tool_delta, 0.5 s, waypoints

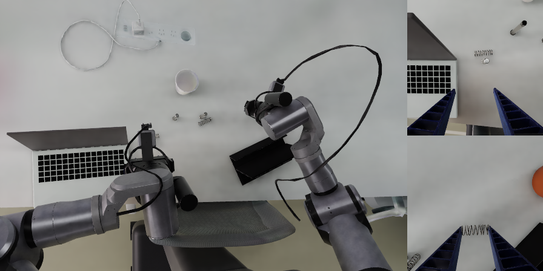R 404 855 193, 13 94 31, 93 -1 -37, 44. L 33 788 24, -5 93 37, 99 0 12, 64. Camera 912, 25 96 12, 97 -25 0

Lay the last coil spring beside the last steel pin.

R495488488504503494497 L500500500500500500501
